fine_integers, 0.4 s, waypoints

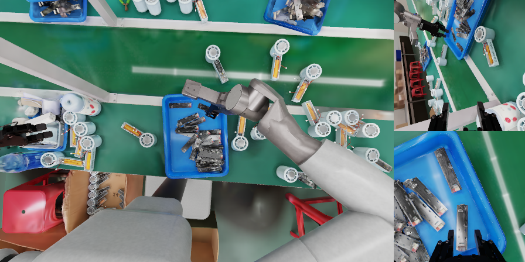R 403 -162 72, 10 31 -95, 95 -31 0, 32. L 272 315 245, 32 -81 -50, -40 36 -84, 45. Camera 287 -134 726, 3 2 -100, 7 -100 -2
40332,-16193,7223,-23671,-17159,-3879,3249,27180,31522,24542,-8010,25358,-15378,4541

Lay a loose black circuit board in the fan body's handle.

39901,-16755,2776,-23900,-17058,-3881,3198,27170,31515,24549,-8002,25339,-15380,4570
